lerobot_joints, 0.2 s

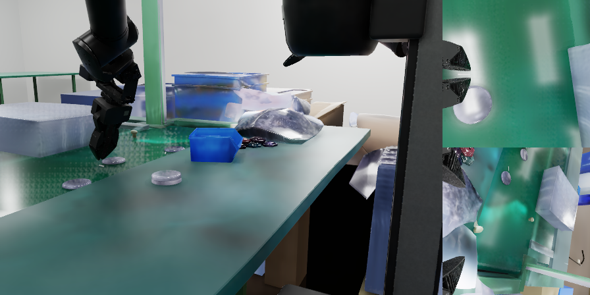R joints 32 -8 -60 -138 -2 42 77, 268 -455 227, 76 29 -58, 36 -93 1, 92. L joints -79 24 -114 -69 125 20 35, 564 103 4, 42 -8 -91, -17 -98 0, 8. Camera -196 867 257, 45 -86 -22, -88 -47 0
{"right_j1.pos": 32.0, "right_j2.pos": -7.8, "right_j3.pos": -60.5, "right_j4.pos": -138.4, "right_j5.pos": -2.3, "right_j6.pos": 42.5, "right_j7.pos": 76.7, "right_grip.pos": 100, "left_j1.pos": -78.5, "left_j2.pos": 24.1, "left_j3.pos": -113.6, "left_j4.pos": -69.1, "left_j5.pos": 125.1, "left_j6.pos": 20.2, "left_j7.pos": 35.4, "left_grip.pos": 9}

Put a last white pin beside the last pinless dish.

{"right_j1.pos": 32.0, "right_j2.pos": -7.8, "right_j3.pos": -60.5, "right_j4.pos": -138.4, "right_j5.pos": -2.3, "right_j6.pos": 42.5, "right_j7.pos": 76.7, "right_grip.pos": 100, "left_j1.pos": -78.6, "left_j2.pos": 24.0, "left_j3.pos": -113.5, "left_j4.pos": -69.1, "left_j5.pos": 125.3, "left_j6.pos": 20.3, "left_j7.pos": 35.6, "left_grip.pos": 8}
